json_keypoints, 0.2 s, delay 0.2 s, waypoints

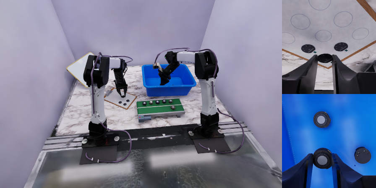R 404 -113 74, 2 60 -80, 98 -15 -9, 28. L 324 183 50, 4 -4 -100, 20 -98 5, 22. Camera -386 112 710, 73 -6 -68, -8 -100 0
{"right": {"points": [401.5, -185.3, 170.1, 380.6, -109.3, 76.5, 428.2, -116.7, 72.3]}, "left": {"points": [319.3, 188.5, 170.3, 327.8, 162.6, 51.5, 319.5, 203.9, 49.4]}}

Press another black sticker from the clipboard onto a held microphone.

{"right": {"points": [392.3, -198.5, 196.9, 376.2, -98.2, 130.5, 407.2, -107.9, 117.6]}, "left": {"points": [291.5, 199.5, 220.3, 319.9, 150.2, 113.5, 323.9, 180.7, 105.2]}}
